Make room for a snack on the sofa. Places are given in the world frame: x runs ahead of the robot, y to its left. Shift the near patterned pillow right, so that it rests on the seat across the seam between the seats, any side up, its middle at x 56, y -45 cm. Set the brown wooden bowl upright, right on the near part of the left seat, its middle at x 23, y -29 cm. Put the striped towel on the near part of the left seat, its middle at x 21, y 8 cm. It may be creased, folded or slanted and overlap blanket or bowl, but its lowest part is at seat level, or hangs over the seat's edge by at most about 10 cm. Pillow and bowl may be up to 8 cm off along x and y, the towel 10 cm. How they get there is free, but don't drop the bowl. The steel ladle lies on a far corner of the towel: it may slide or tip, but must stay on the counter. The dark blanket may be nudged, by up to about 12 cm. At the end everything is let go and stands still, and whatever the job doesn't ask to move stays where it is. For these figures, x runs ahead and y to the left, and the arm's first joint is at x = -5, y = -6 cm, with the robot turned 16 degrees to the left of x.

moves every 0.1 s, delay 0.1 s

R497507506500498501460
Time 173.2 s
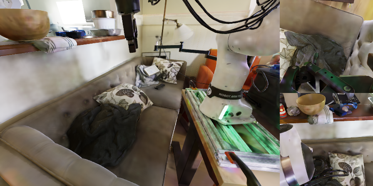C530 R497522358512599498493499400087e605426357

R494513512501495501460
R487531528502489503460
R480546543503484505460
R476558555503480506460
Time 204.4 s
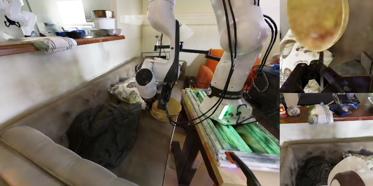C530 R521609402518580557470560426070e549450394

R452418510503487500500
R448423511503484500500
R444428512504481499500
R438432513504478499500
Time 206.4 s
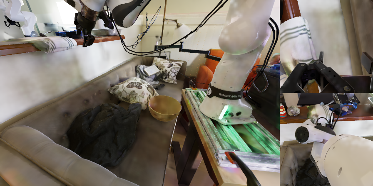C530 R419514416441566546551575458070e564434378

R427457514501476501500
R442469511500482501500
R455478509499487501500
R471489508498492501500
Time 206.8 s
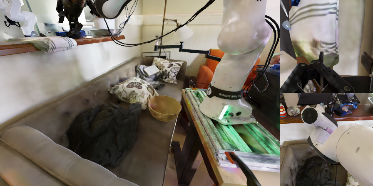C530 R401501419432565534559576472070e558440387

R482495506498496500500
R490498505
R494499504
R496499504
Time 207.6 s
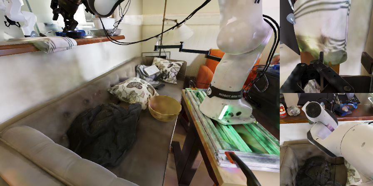C530 R395499420430565530559576475070e554444392

hold
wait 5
R498503502
R494507504
R485516509
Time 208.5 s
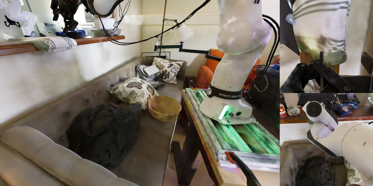C530 R395499421430565529560576474070e554445393

R476524514
R467532517
R460536518
R459535517
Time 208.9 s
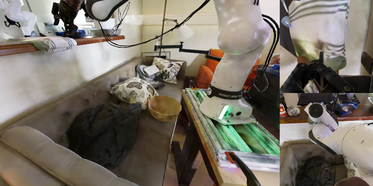C530 R391506424431566529560575473070e549450395

R460532516
R464525514503500502500
R468520512503501502500
R474513508503501502500
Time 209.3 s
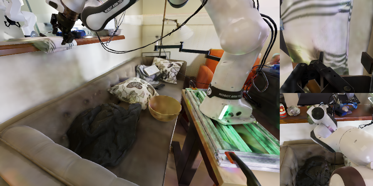C530 R383516429431567528560575472070e541460399

R479508506503500501500
R485504504504500501500
R490501503504500501500
R493500501503500501500
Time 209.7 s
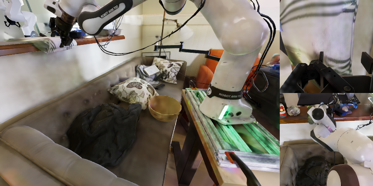C530 R378519430431566528560575472070e537465399

R494500500503500501500
R495500500503500500500
R495501499503500500500
R496501499
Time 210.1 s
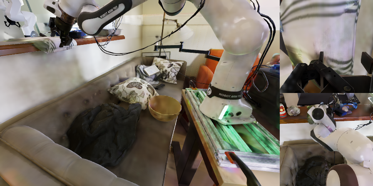C530 R377518431430566529560575472070e536466399

R497501499
hold
hold
hold
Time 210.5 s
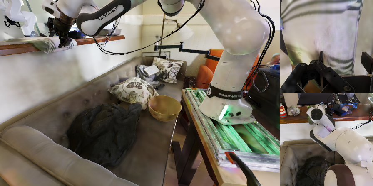C530 R376519430430565530560576475070e535467398

hold
hold
hold
hold
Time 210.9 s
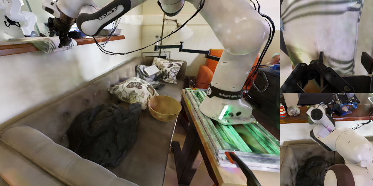C530 R376519431430565530560576474070e535467398

R501500500500500500460
R501500500500500500460
R501500500500500500460
R501499500500500500460
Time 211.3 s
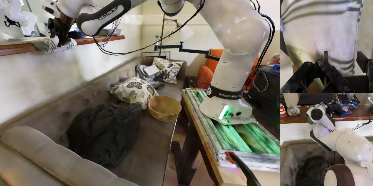C530 R376519431430565530559576474056e535467398

R501499500500500500460
R501499500500500500464
R501500499500500500475
R501500499500500500485
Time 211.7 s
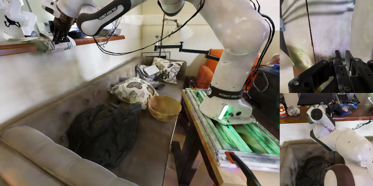C530 R376518431430565530559576474013e535467398

R501500499500500500488
R501499499500500500488
R506498498500500500488
R510497496
R521494491
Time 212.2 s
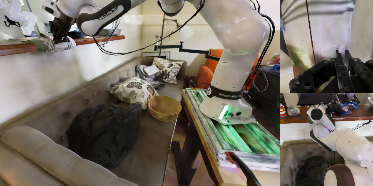C530 R376518431430565530559576474012e536466398

R532491487
R543488484
R552486483
R557486482
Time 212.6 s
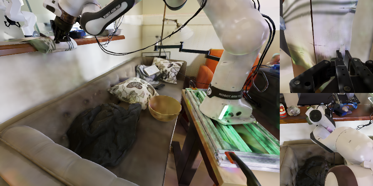C530 R380517428430565530559576473011e538462397

R559486480
R560487479
R560487478
R555488480
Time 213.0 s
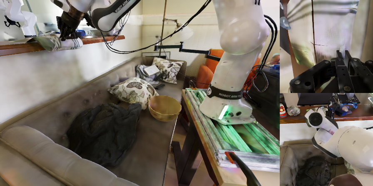C530 R394513422430565530559576473010e549448393

R549488482
R539490486
R529492489
R519494491
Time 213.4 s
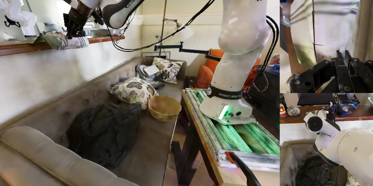C530 R406511418431565531559576474010e558440387

R512495493
R507495495
R504494496
R502494496
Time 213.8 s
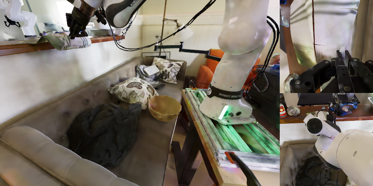C530 R409511417431565532560576474010e560437385

R502494496
R502494496
R501496497
R501498498
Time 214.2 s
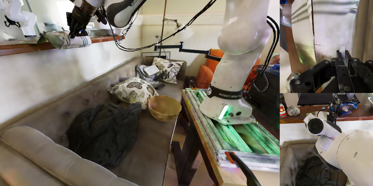C530 R410510417430565531559576473010e561437384

hold
hold
hold
hold
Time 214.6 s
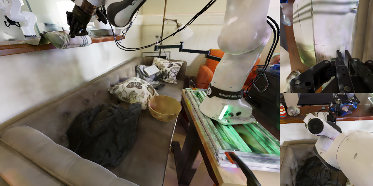C530 R410509417430565530559576474010e561437384

hold
hold
hold
hold
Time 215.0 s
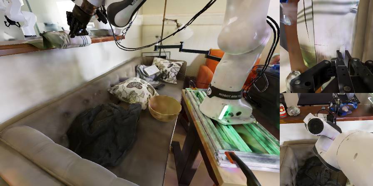C530 R410509416430565530559576474010e562437384

hold
hold
R507502496500502500490
R515503492499504499490
R537506482499509498490
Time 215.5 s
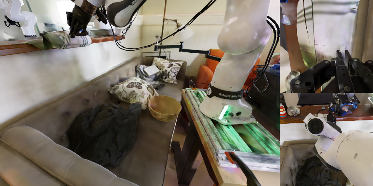C530 R411510416430565530559576474010e562436383

R557507473498514497490
R575509467498520497490
R587510465499525496490
R594513467499531496490
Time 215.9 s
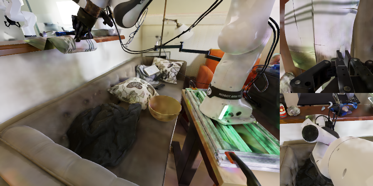C530 R420514409434568532559573466010e566432377

R596515469498534496490
R596518470497537497490
R594519470497538498490
R591519470497539499490
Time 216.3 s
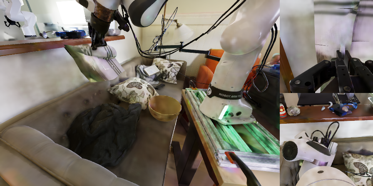C530 R447523396453575546549566443010e581427357

R589519470497539499490
R587519469497539499490
R584519469497538499490
R581520469497537500490
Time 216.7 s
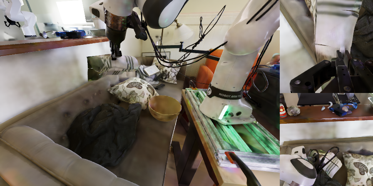C530 R473533386477580555527560424010e592427344

R579522468496536500490
R574527470496534500490
R570531473497532500490
R562538477497528501490
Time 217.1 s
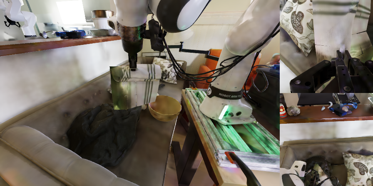C530 R497544376499585553500553415010e600428339

R557545480497525501490
R550554484497521502490
R543562486497518502490
R533570485495515503490
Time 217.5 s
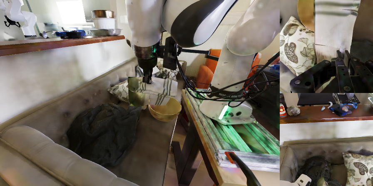C530 R513556371512586549482550416010e601428338

R526576485494513503490
R516577483494510503490
R510579477492508502490
R500579466489507502490
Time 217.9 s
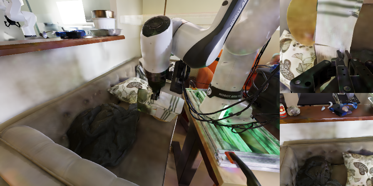C530 R525579369514587547470549418010e585428347

R492580458487507502490
R483579454488507501490
R480579455490506500490
R479579458494504500490
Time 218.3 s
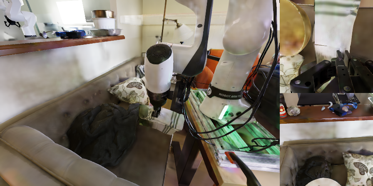C530 R525599360513592536466538414010e558436372

R479579461496503501490
R479579464497502502490
R479579466498502502490
R479580467498501503490
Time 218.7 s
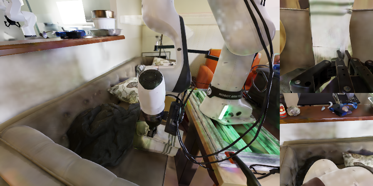C530 R521616348513595528464531412009e538452381

R479580468498501503490
R480580469498501503490
R480579470498501504490
R482574472498501504491
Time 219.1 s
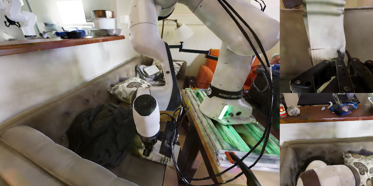C530 R516637337512596523463526411009e523475380

R484569475498501504491
R487561481498501504491
R488553486498500504491
R490542492499500503491
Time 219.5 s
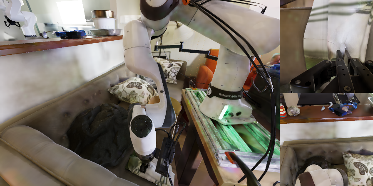C530 R513652329511597520462522410009e517490376

R493533497500500503491
R494524501501500503491
R496517503502499503491
R496513505502499503491
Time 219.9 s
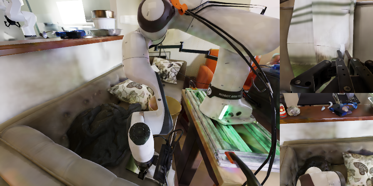C530 R511660325511598517461520410009e515499375

R497510505503499503491
R497509506503499503491
R498509506503499503491
R499508505502499503491
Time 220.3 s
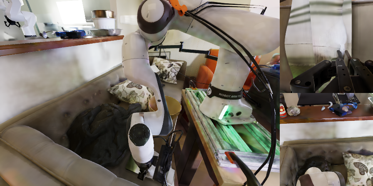C530 R511661325510598517461519410009e515499375

R499506503
R499503502
hold
hold
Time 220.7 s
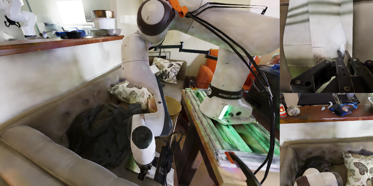C530 R510663327508598519462520410009e514500373

hold
hold
R501499500500500499540
R501499500500500499540
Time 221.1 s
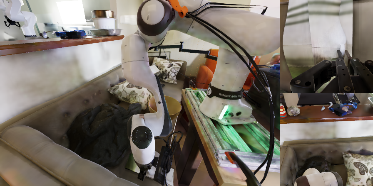C530 R510663327507598519462520410010e514500372

R501499500500500499540
R501499500500500499540
R502490501500500499540
R502481503500500499540
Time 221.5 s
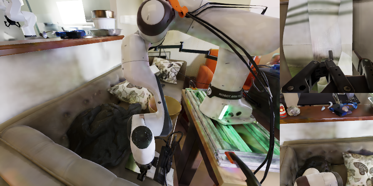C530 R510663327507598519462520410044e515500373

R503457506500500499538
R504434510500500499529
R506414515500500499519
R508402520501499499509
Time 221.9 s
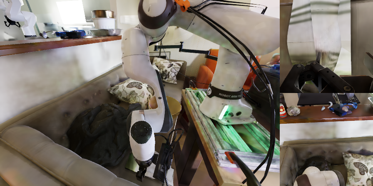C530 R510658326508598518461519410078e515496374

R511397523
R513396524502498499500
R515405524503498500500
R515413524503498500500
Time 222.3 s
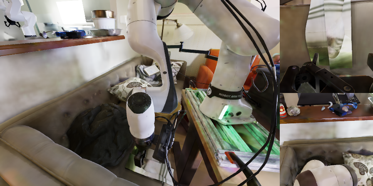C530 R509630329508598516460518410087e525470378

R515433521503498500500
R514450518503498500500
R512469514502498499500
R510482510
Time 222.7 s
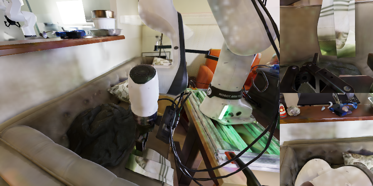C530 R510611333507598518460519410087e537452378

R508490507
R506494505
R505495503
R504495503
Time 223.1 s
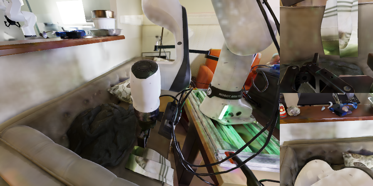C530 R512609335508598518460520410087e540449377

R502496502
R501497501
hold
hold
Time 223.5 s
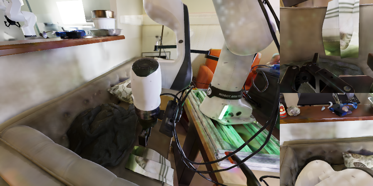C530 R513608335508598518461520410087e542448377

hold
hold
hold
hold
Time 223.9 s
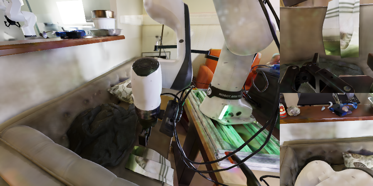C530 R513608335508598519461520410087e542447377

hold
hold
hold
hold
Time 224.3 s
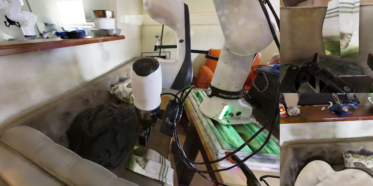C530 R513608335508598519461520410087e542447377

hold
hold
hold
hold
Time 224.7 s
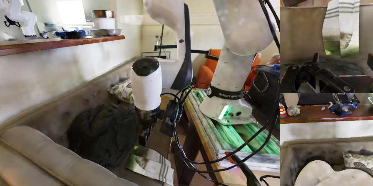C530 R513608335508598519461520410087e542447377

done
